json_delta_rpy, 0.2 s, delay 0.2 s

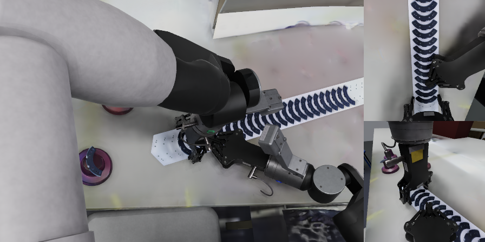R 328 -52 11, 48 77 -42, 85 -53 1, 0. L 324 -1 13, 0 0 -100, -97 -26 0, 64. Camera 142 192 706, 30 -25 -92, -8 -97 24

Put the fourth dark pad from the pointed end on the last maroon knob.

{"right": {"position": {"x": 0.3, "y": 0.5, "z": 0.0}}, "left": {"position": {"x": 0.0, "y": -0.5, "z": 3.7}, "rotation": {"roll": 0.0, "pitch": 0.2, "yaw": -0.1}, "grip": 0.76}}
